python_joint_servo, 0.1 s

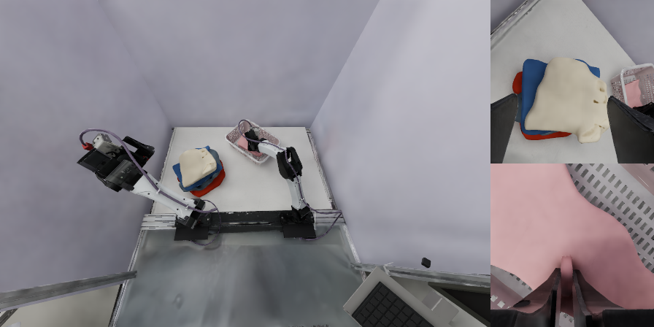R joints 31 130 98 -20 22 25, 498 -62 50, 69 -2 -72, -3 -100 0, 9. L joints 65 63 101 -75 42 -9, 187 430 420, 86 27 -44, 48 -71 52, 87. Camera -177 32 955, 51 -4 -86, -3 -100 3
right.servo_j([0.547, 2.273, 1.715, -0.350, 0.392, 0.430])
right.gripper.move(0.009)
left.servo_j([1.138, 1.097, 1.771, -1.307, 0.737, -0.163])
left.gripper.move(0.087)

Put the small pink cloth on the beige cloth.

right.servo_j([0.544, 2.230, 1.761, -0.399, 0.393, 0.412])
right.gripper.move(0.000)
left.gripper.move(0.088)
